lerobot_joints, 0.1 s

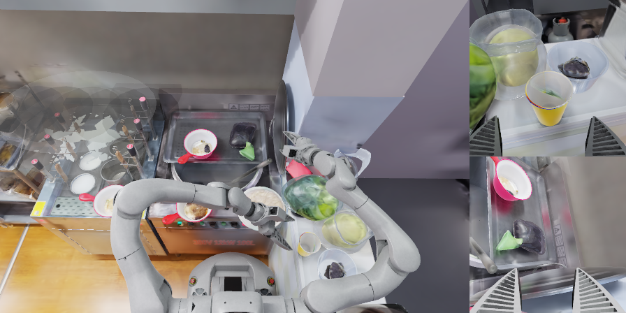R joints 21 -79 -75 -121 21 -35 41, 685 -220 432, 76 33 -57, 63 -14 76, 70. L joints -56 26 122 -122 -97 13 -17, 311 -225 305, -13 -72 -68, -98 20 -2, 111. Camera -94 25 1429, 57 -2 -82, -1 -100 2
{"right_j1.pos": 21.5, "right_j2.pos": -78.5, "right_j3.pos": -75.4, "right_j4.pos": -120.8, "right_j5.pos": 21.4, "right_j6.pos": -35.3, "right_j7.pos": 41.0, "right_grip.pos": 58, "left_j1.pos": -55.7, "left_j2.pos": 25.8, "left_j3.pos": 122.2, "left_j4.pos": -121.7, "left_j5.pos": -97.5, "left_j6.pos": 12.8, "left_j7.pos": -17.4, "left_grip.pos": 92}

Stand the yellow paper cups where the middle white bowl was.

{"right_j1.pos": 21.5, "right_j2.pos": -78.5, "right_j3.pos": -75.4, "right_j4.pos": -120.8, "right_j5.pos": 21.4, "right_j6.pos": -35.3, "right_j7.pos": 41.0, "right_grip.pos": 59, "left_j1.pos": -54.8, "left_j2.pos": 24.7, "left_j3.pos": 121.7, "left_j4.pos": -120.2, "left_j5.pos": -98.0, "left_j6.pos": 12.5, "left_j7.pos": -18.9, "left_grip.pos": 94}
